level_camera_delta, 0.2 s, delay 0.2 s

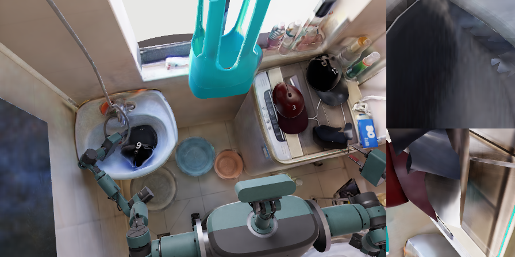R 697 1175 187, -46 55 70, 16 83 -54, 59. L -382 1423 303, 40 71 58, 54 -69 48, 80. Camera 2127, 0 97 24, 100 0 0

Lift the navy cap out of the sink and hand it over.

R500500500500500500501 L510483509507500492500
